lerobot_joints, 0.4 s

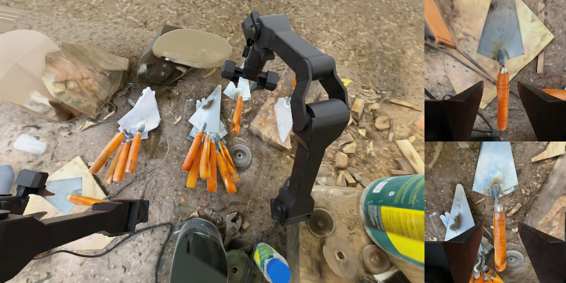R joints 12 130 107 -66 -2 26, 430 -130 140, 0 4 -100, -25 -97 -4, 50. L joints 85 93 57 -56 2 7, 29 484 146, 4 -4 -100, 98 -21 4, 49. Camera 65 15 695, 27 -4 -96, -1 -100 4
{"right_j1.pos": 11.9, "right_j2.pos": 130.3, "right_j3.pos": 107.3, "right_j4.pos": -66.5, "right_j5.pos": -2.3, "right_j6.pos": 26.3, "right_grip.pos": 58, "left_j1.pos": 84.9, "left_j2.pos": 93.1, "left_j3.pos": 57.1, "left_j4.pos": -56.1, "left_j5.pos": 2.1, "left_j6.pos": 7.2, "left_grip.pos": 57}

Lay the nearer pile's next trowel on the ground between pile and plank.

{"done": true}
